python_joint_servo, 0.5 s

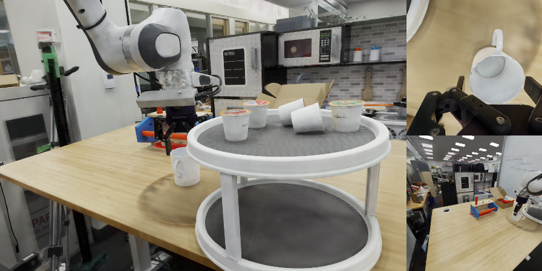R joints 10 14 -10 -131 4 146 -17, 535 -7 69, 0 -1 -100, -22 97 -1, 88. Camera -17 -419 310, 81 52 -27, 52 -85 -9
arm.servo_j([0.170, 0.251, -0.177, -2.278, 0.067, 2.544, -0.297])
arm.gripper.move(0.088)

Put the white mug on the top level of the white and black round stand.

arm.servo_j([0.156, 0.266, -0.165, -2.295, 0.092, 2.576, -0.336])
